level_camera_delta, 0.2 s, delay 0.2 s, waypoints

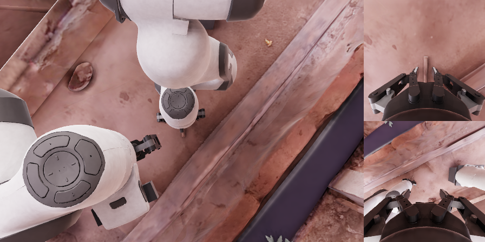R -110 648 -11, 0 100 1, -91 0 -42, 85. L -7 1042 100, 2 100 -1, 100 -1 9, 39. Camera 961, -1 100 9, 100 1 0

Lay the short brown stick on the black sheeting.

L502504497499499499499
